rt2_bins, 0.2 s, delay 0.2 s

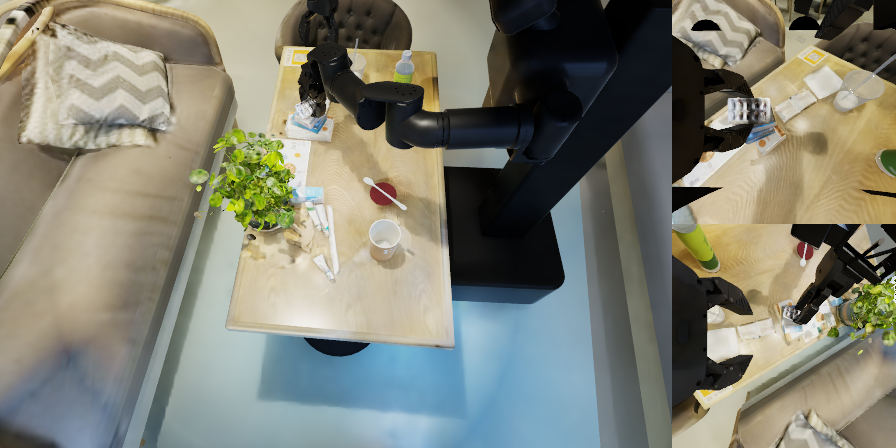R 552 -283 217, 17 29 -94, 88 -47 1, 80. L 562 -116 131, 28 -31 -91, -62 67 -42, 54. Camera 403 828 1114, 4 -46 -89, -100 -7 -1

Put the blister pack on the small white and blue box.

0 128 128 128 128 128 128 65 127 128 128 129 127 127 94
